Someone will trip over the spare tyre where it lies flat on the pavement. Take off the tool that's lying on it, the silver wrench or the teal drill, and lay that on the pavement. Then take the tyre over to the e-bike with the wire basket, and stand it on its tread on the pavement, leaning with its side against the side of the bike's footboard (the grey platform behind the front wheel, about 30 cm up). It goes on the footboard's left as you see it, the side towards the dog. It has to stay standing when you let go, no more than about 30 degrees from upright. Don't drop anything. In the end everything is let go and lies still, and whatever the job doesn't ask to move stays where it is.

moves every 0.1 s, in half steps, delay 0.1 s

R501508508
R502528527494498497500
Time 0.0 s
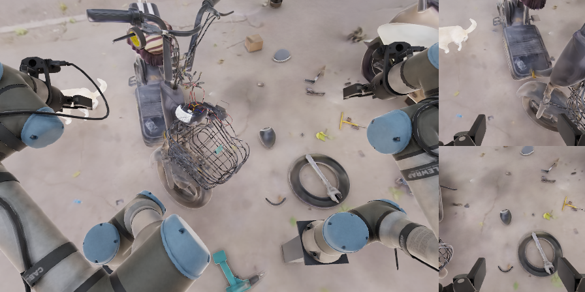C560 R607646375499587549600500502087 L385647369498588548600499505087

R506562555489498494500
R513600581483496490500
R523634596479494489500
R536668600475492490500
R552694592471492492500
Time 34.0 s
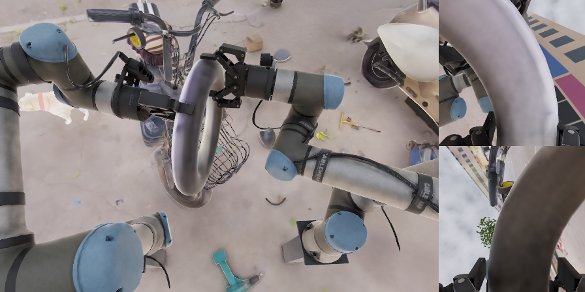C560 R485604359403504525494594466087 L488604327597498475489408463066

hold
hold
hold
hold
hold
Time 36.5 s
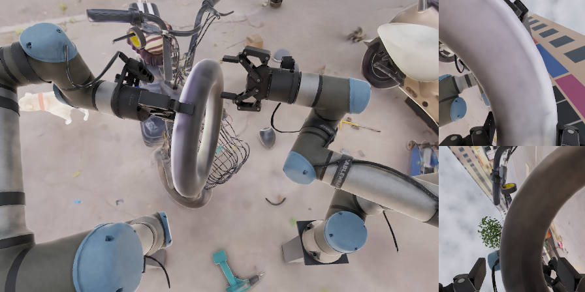C560 R497603355403503525494594466087 L488604327597498475489408463065

R506502499
R506502499
R506502499
R506502499
R506502499
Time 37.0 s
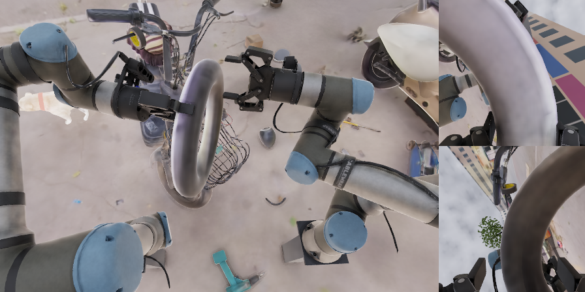C560 R499603355403503525494594466087 L488604327597498475489408463065

R506502501
R506504499
R506504499
R506502499
R504502501
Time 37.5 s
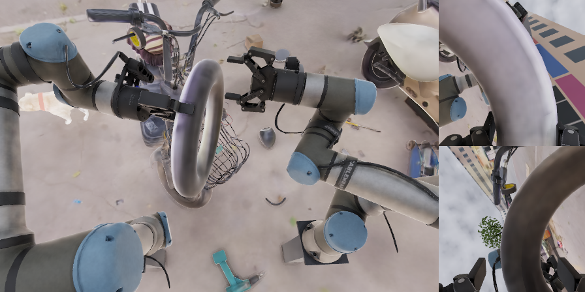C560 R500603355403503525494594466087 L488604327597498475489408463065

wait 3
L492502501
L473504508501504504490
L441510518505506509490
L409516527506510515490
L378526531507512519490
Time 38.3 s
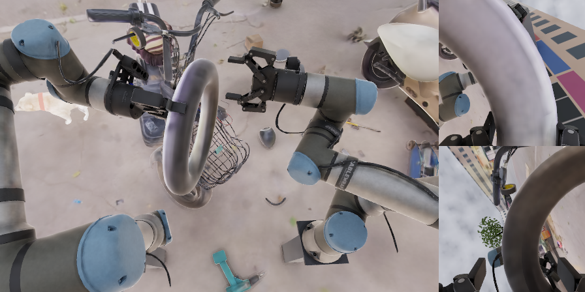C560 R500603355403503525494594466087 L479605330596503472492408461065

L356536530504514527490
L337544525503512533490
L328548516499508536490
L329548508497506536490
L344544500495506534490
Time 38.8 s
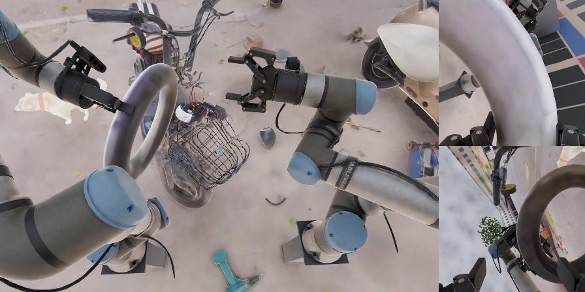C560 R500603355403503525494594466087 L443614334590526464511409460065

L373534496496504528490
L418520494497502518490
L462508497499500508490
L490502499
hold
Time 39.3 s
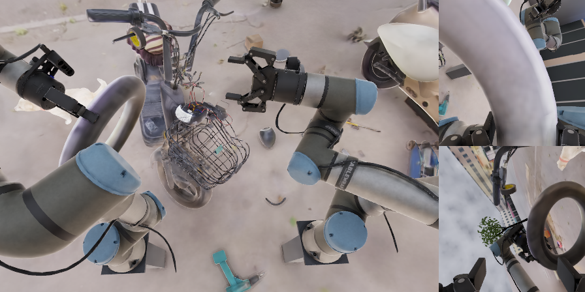C560 R500603355403503525494594466087 L426619334585537462522410461065

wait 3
L495504509
L481512532500496500490
L462526565500492502490
L443542601500488502490
L425562633500484502490
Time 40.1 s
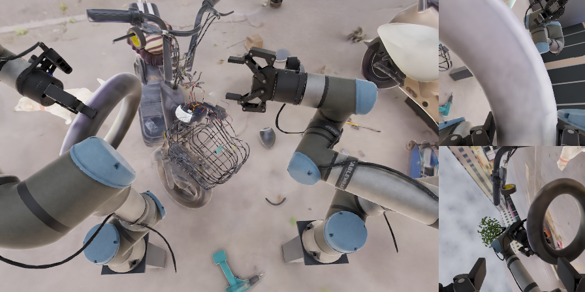C560 R500603355403503525494594466087 L420623343586538465524411462065

L410582661500480502490
L397604683500478502490
L389628700500476502490
L385652712502474502490
L386678722500472502490
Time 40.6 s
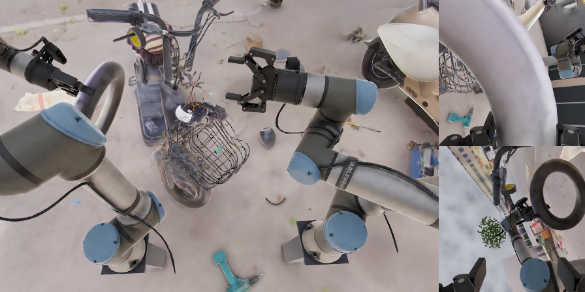C560 R500603355403503525494594466087 L397648384590539481532411467065

L391698723500472500490
L433634642500482498490
L438646637502482498490
L437674647500478498490
L443658631500480498490
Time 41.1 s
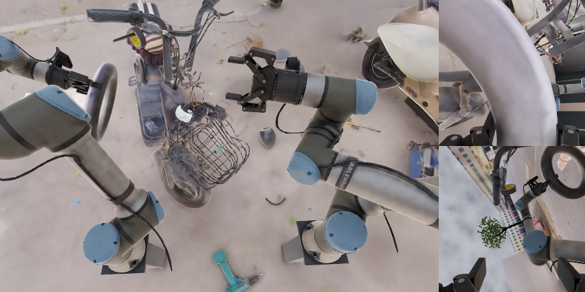C560 R500603355403503525494594466087 L377686424592539498537411473065

L455664621501480496490
L458684621501480494490
L462668610503482496490
L473664593501484496490
L481676590503484496490
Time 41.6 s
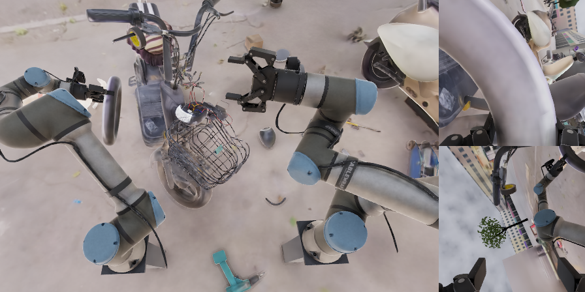C560 R500603355403503525494594466087 L369720447593536510538410477065

L478742612503478492490
L492724588501478492490
L498700568501480492490
L505670551501484494490
L509638536503488494490
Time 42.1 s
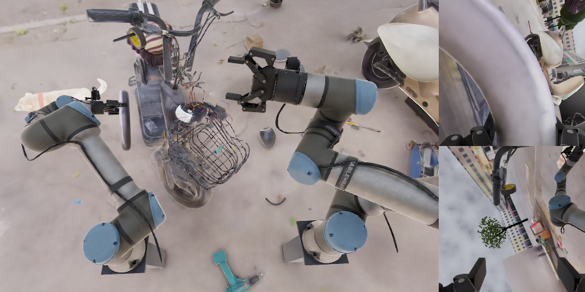C560 R500603355403503525494594466087 L366771467592531526536408482065

L511604524501492494490
L508562515503494496490
L503524508
L502504502
hold
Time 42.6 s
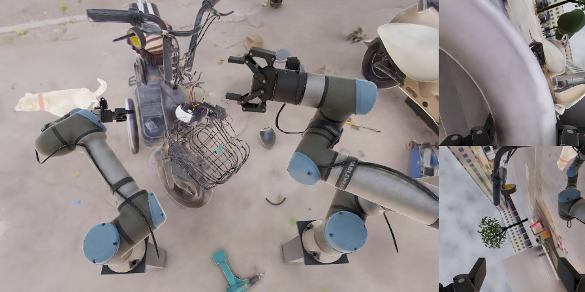C560 R500603355403503525494594466087 L367785470591529530535408483065

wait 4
L502498502
L504500503
L504502503
L504504501
L504504501
L504506501
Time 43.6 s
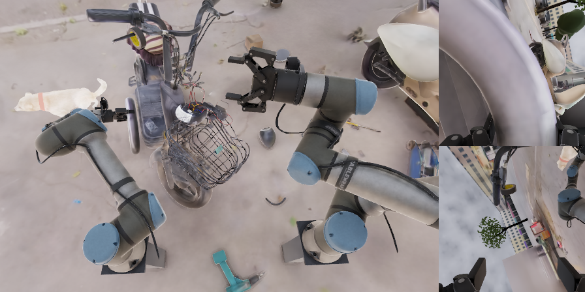C560 R500603355403503525494594466087 L368785470591529530535408483065

L504506501
L504506501
L506508501
L506510499
L506510499
